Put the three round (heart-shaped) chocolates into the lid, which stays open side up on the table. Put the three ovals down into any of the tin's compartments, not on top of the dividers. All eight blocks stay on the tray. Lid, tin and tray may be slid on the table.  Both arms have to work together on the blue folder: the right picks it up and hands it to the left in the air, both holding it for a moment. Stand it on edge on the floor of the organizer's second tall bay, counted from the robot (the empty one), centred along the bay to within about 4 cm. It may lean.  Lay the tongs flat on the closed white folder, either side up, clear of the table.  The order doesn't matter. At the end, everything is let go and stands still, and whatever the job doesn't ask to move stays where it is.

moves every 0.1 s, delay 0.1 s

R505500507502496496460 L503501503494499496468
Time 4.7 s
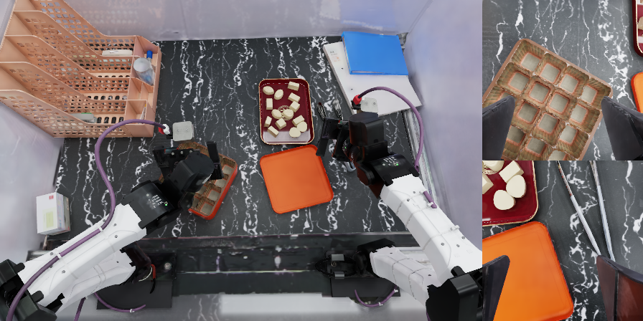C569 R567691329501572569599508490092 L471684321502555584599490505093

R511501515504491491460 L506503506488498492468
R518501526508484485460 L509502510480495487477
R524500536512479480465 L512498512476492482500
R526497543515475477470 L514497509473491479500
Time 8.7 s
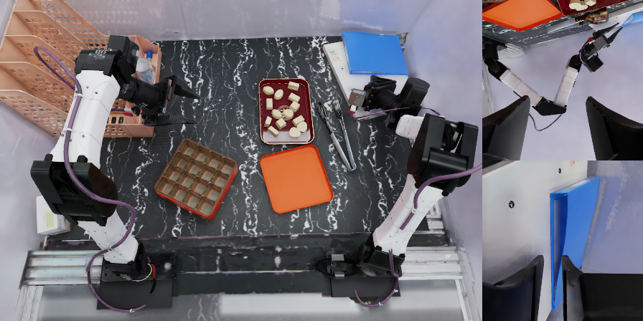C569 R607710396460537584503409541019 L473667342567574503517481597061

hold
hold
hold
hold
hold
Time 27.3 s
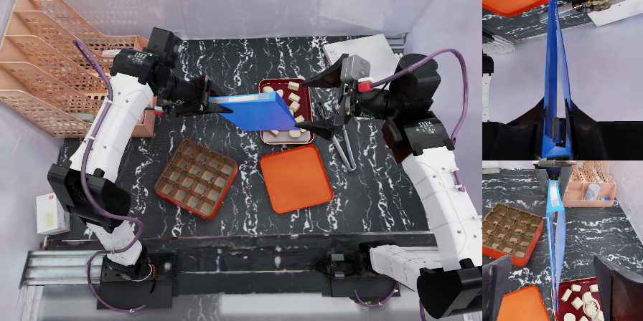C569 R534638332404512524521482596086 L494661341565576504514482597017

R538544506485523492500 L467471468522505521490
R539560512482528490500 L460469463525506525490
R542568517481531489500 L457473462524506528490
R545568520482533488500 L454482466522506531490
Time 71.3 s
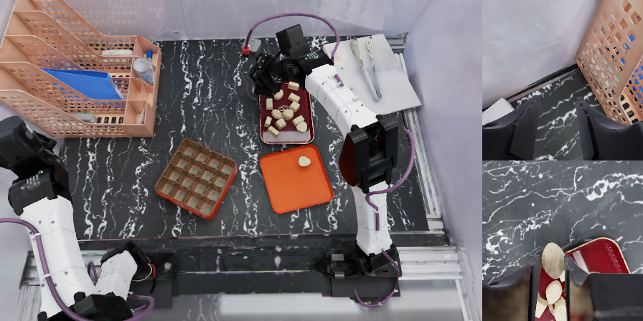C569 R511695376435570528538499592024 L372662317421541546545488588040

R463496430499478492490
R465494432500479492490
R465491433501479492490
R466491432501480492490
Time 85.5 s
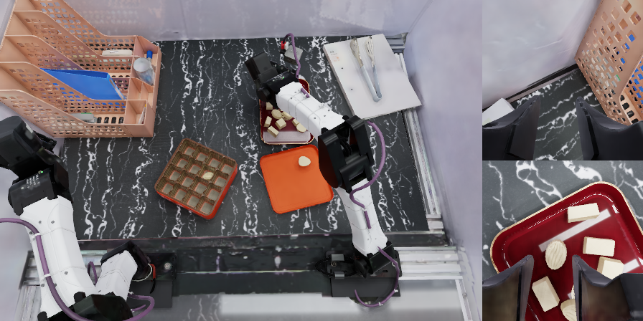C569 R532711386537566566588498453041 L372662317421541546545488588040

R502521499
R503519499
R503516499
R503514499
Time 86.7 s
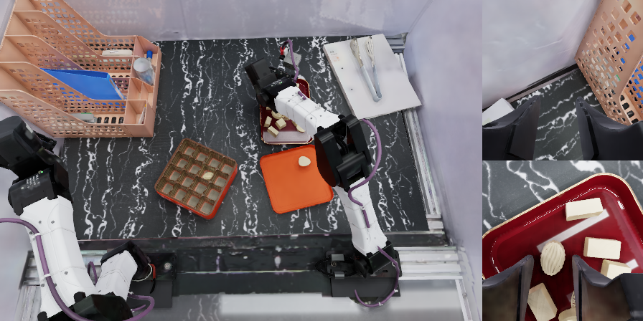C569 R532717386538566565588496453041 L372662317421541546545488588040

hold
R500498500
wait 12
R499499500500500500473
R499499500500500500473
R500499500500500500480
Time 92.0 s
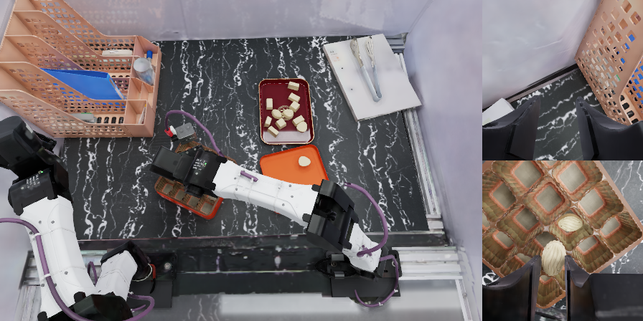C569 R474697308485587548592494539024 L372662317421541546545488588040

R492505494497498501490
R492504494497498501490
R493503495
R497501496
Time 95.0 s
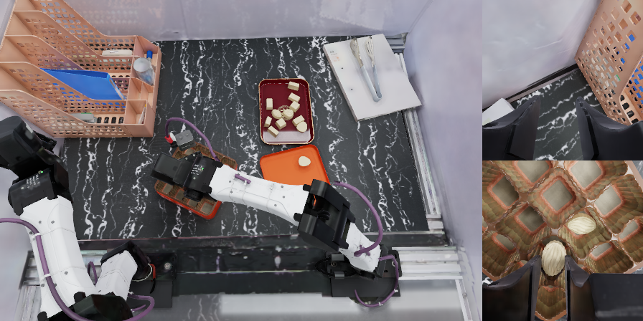C569 R472704306484588545592496540024 L372662317421541546545488588040

R500515498
R501512498
R500509498
R501509498
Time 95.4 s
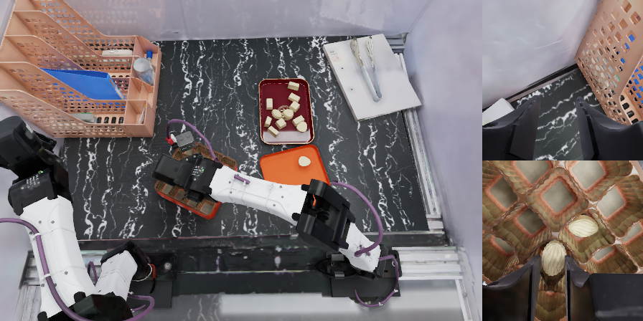C569 R471706307484588545592497540024 L372662317421541546545488588040

R501509498
R502509498
R501506498
R500503499
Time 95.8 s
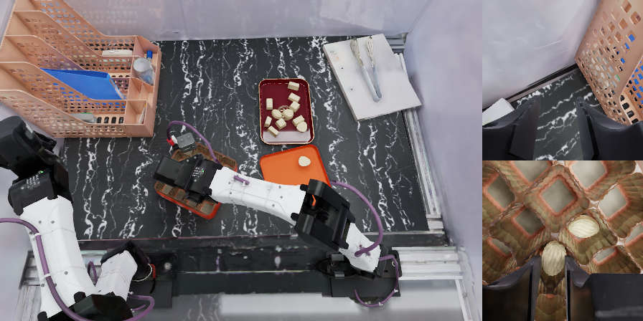C569 R472708306484588545592497540024 L372662317421541546545488588040

hold
hold
hold
hold
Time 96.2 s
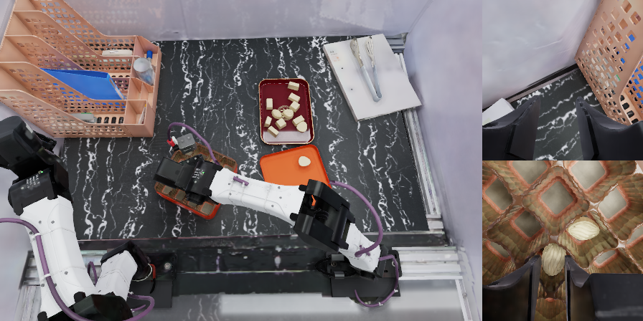C569 R472709306484587546592496539024 L372662317421541546545488588040

hold
R500499499499500500514
R500499499499500500507
R500499499499500500506
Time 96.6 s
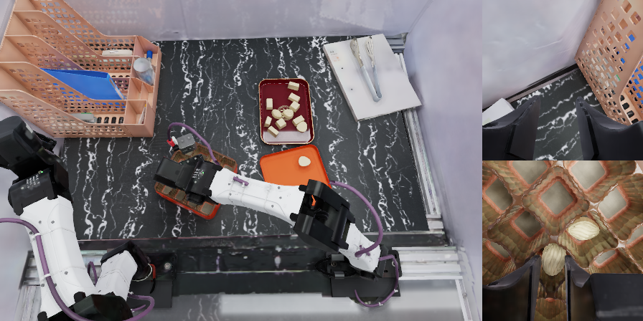C569 R472708306484587546592497539026 L372662317421541546545488588040

R501502499
R501503499
R501502499
R501503499
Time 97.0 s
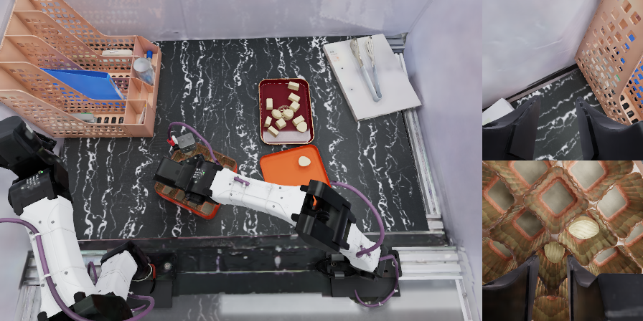C569 R471708306483587546592497538029 L372662317421541546545488588040

R501502499
R501488499
R501474499
R501460499
R499451500
R508454508500498499500
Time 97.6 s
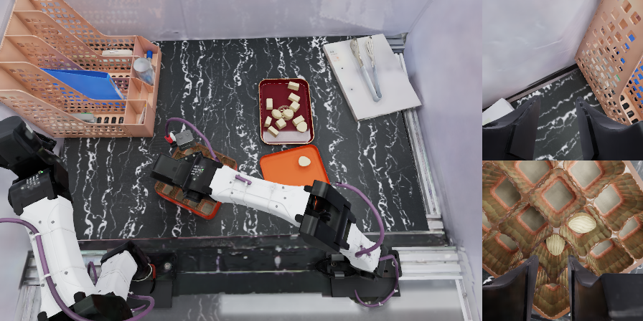C569 R471703306484588546592497539031 L372662317421541546545488588040

R518460514500496498500
R536479530499491497500
R549486546500487498500
R558488560501484501500
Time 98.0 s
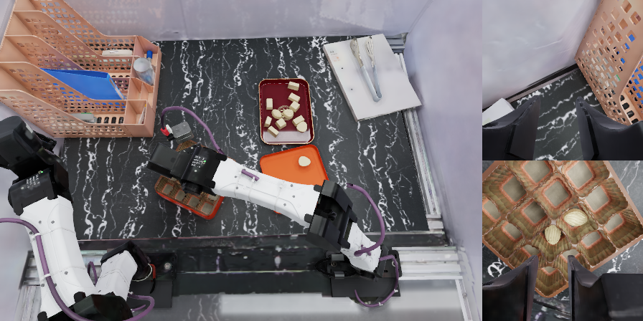C569 R475694308484589543590496544031 L372662317421541546545488588040

R554487565503482504500
R544490563504479506500
R539494559504476506500
R539497558504475505500
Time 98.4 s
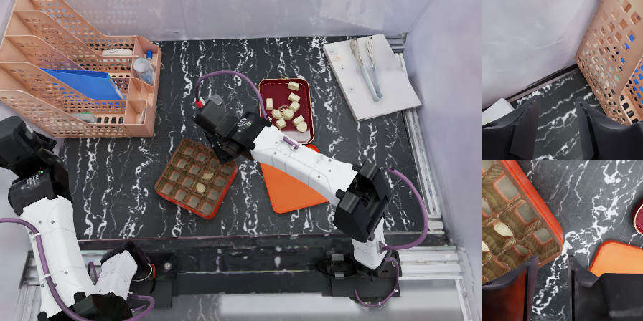C569 R495693327480590539585496553031 L372662317421541546545488588040

R542497558504475505500
R544496559504475505500
R544497558504475505500
R541502555504476504500
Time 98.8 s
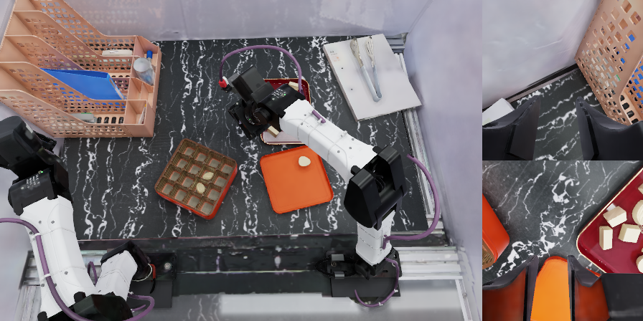C569 R511694344473590534575498567031 L372662317421541546545488588040

R536507554504477504500
R530518545502482503500
R527524538501487502500
R521525530501491502500
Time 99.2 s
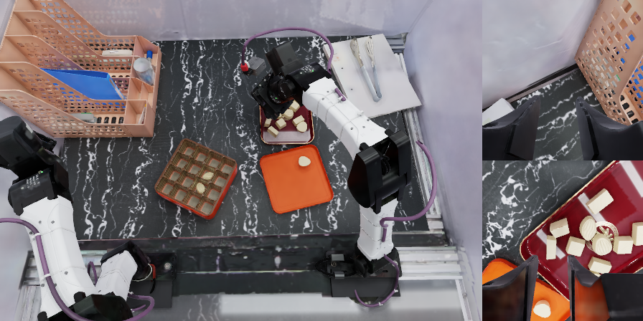C569 R524697360466589531564498577031 L372662317421541546545488588040

R516520528502493503500
R510512525503495504500
R506505524505496504500
R501500521505497504500
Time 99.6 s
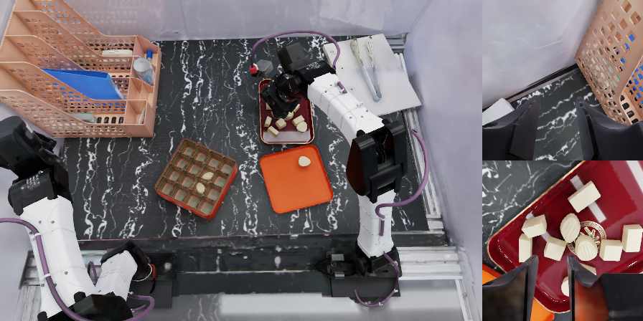C569 R530705364466590526560500580031 L372662317421541546545488588040

R499497518505498504500
R498497516505498504500
R499498515504499504500
R499498514504499504500
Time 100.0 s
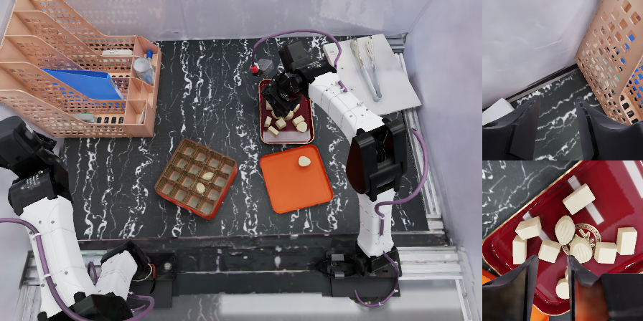C569 R531705365466590526559499581031 L372662317421541546545488588040

R499498514503499504500
R499498512503499504500
R500499510502499503500
R500499504
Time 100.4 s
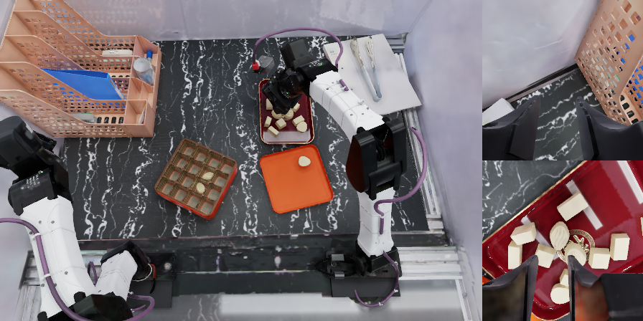C569 R530705368463588528559499581031 L372662317421541546545488588040

hold
hold
hold
hold
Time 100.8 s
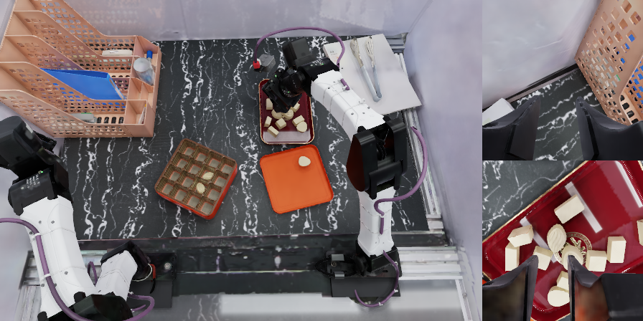C569 R530705369461588529558499581031 L372662317421541546545488588040

hold
R499508501500501499506
R499515504500501499506
R499520504
R501522503
R501520500
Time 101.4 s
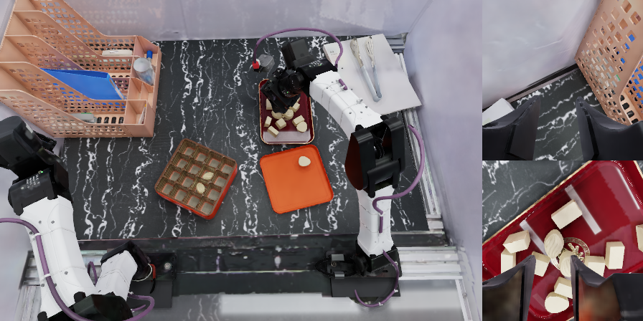C569 R530707371461587529558499581036 L372662317421541546545488588040

R502519497
R503518495
R504521493497501498500
R504521492497501498500
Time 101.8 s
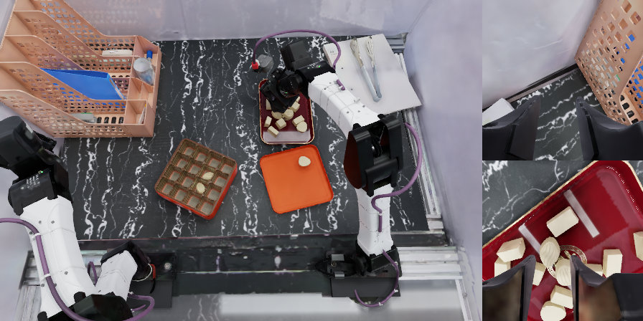C569 R529709372460586531558497581036 L372662317421541546545488588040

R504521492497501498500
R504522491496501498500
R504522492497501498500
R504521492497501498500
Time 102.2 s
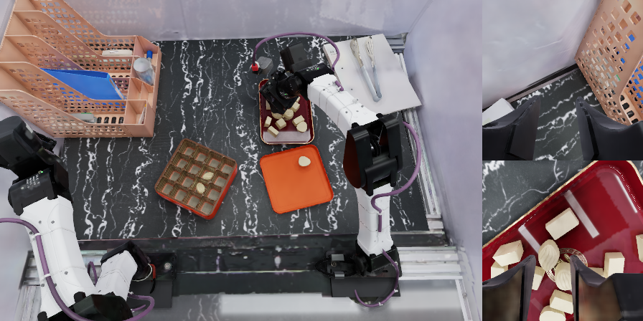C569 R529711372460586531558497581036 L372662317421541546545488588040

R504519491496501498500
R504516491496501498500
R504514491497501498500
R504513491497501498500
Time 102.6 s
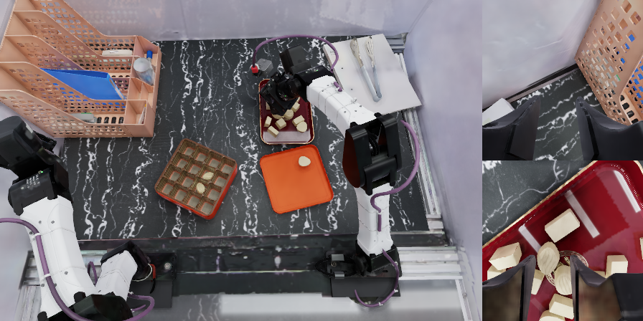C569 R529713372460586531558497581036 L372662317421541546545488588040

R504512491497501498500
R504509492497501498500
R503505496
R502502498
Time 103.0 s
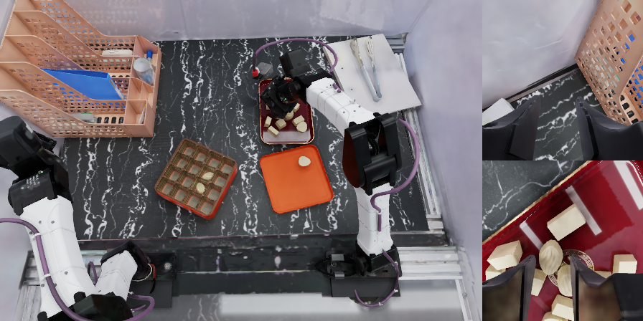C569 R530716371461587529558499581036 L372662317421541546545488588040

R502501499
hold
hold
hold
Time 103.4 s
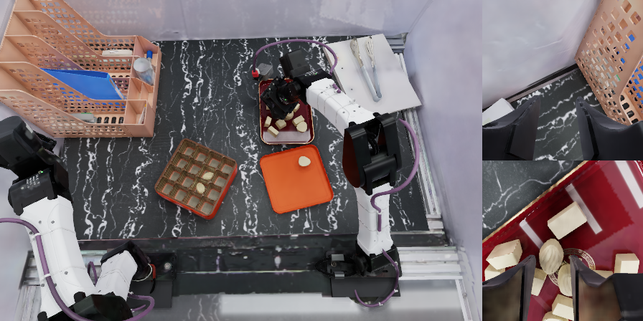C569 R530716370462588529558499581036 L372662317421541546545488588040

hold
hold
R500499500500500500477
R500499500500500500477
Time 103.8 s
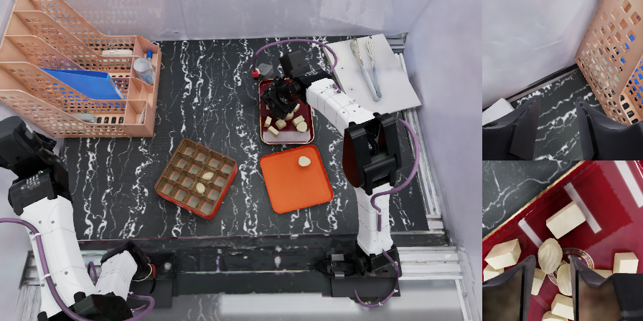C569 R531716370462588529558498581033 L372662317421541546545488588040

R500499500500500500484
R500499500500500500491
R500499500500500500491
R500499500500500500491
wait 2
R500485500
R500471500
R499455500
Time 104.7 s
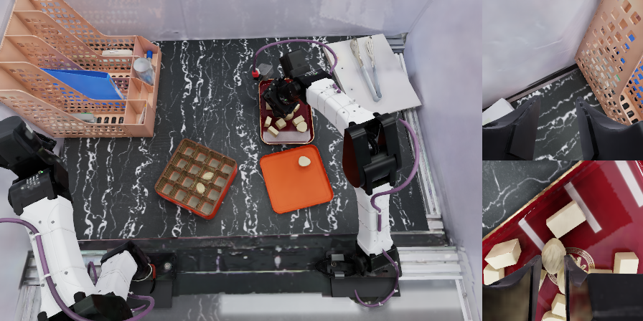C569 R531716370462588528558499581023 L372662317421541546545488588040

R498440502
R490436496502501502490
R485437487502503502490
R470449472503508502490
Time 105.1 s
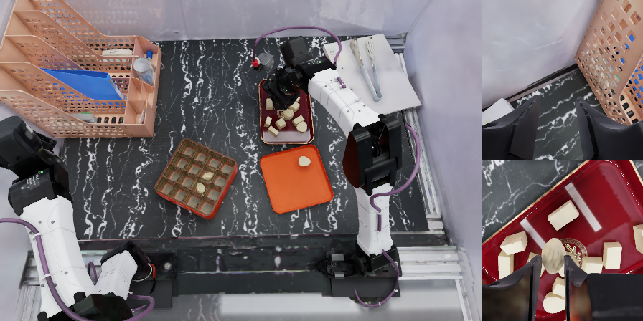C569 R530705371463588529559499580023 L372662317421541546545488588040

R454456462505512503490
R443465456507515504490
R440475457507518505490
R443482465508521506490
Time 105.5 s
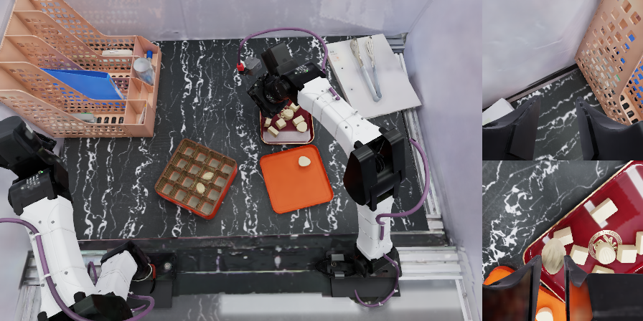C569 R517697357465588532565499576023 L372662317421541546545488588040

R446486470509523506490
R447485471510523506490
R446482470511523507490
R445479470511523508490
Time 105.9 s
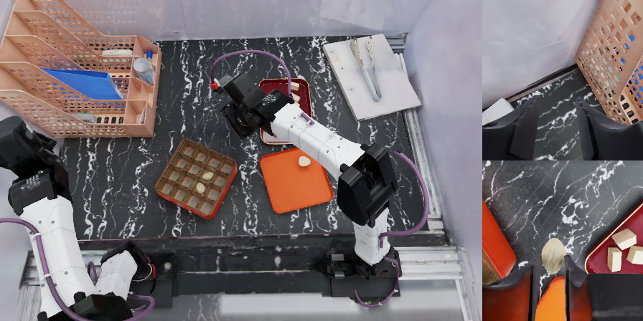C569 R500698343470587539576497565023 L372662317421541546545488588040

R447479470511524508490
R448481471510524508490
R447482474510524508490
R454492478508520505490
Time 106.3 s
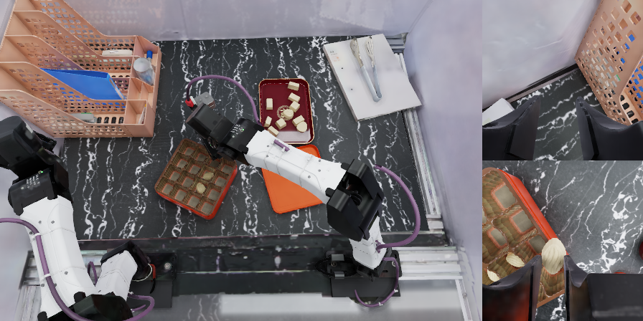C569 R482694329473582550586497551023 L372662317421541546545488588040

R464505480505516502490
R477512486504512499490
R484511491503509499490
R488505496504507500490
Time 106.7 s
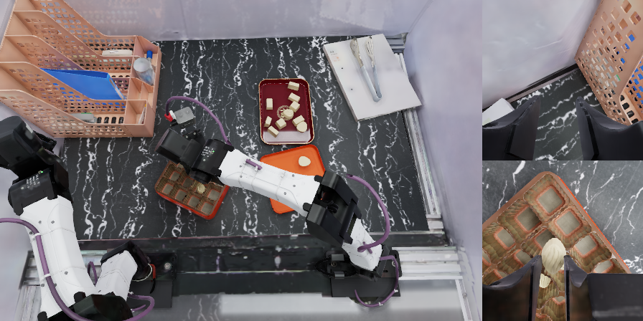C569 R470696321476580555591498542023 L372662317421541546545488588040

R490500498504505501490
R493495501504503501490
R494493503504502501490
R495493504504502500490
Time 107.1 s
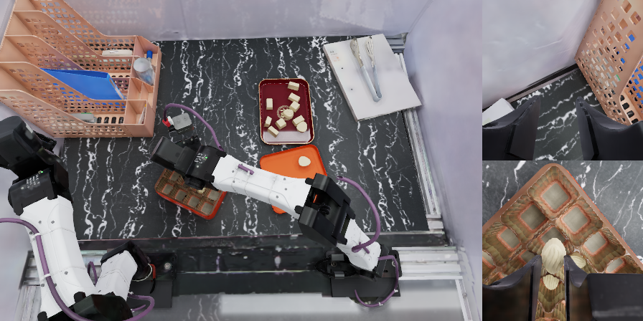C569 R468700319479580556593498538023 L372662317421541546545488588040

R495493504504501500490
R496494503504501500490
R497495502503501500490
R497496502
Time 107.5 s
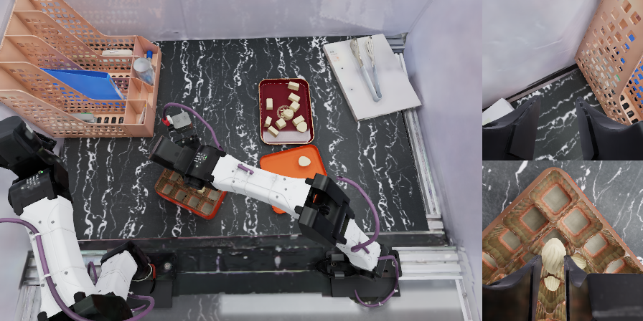C569 R468699319479579558593498537023 L372662317421541546545488588040

R497497501
hold
hold
hold
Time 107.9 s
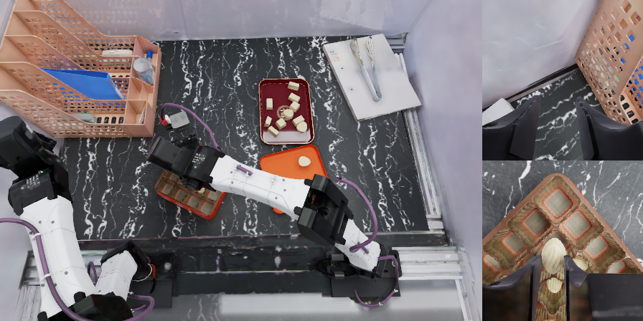C569 R467698320479578559593497536023 L372662317421541546545488588040

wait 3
R501506502
R501512503500498500490
R501517503
R502522503
R502523503
R501520503
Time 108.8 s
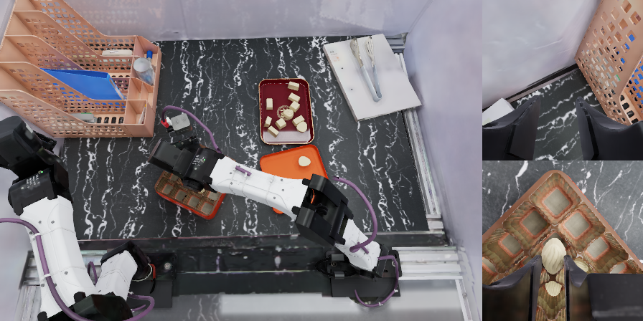C569 R467701320480578559593497536023 L372662317421541546545488588040

R500518503
R501519503
R502520503
R503520502
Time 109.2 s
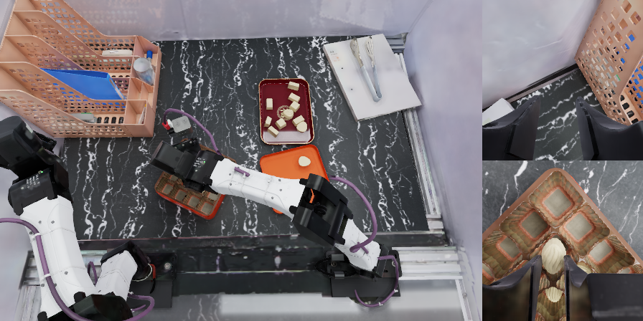C569 R467704320479577560593498536023 L372662317421541546545488588040

R503518502
R503515502
R503512502
R503511502
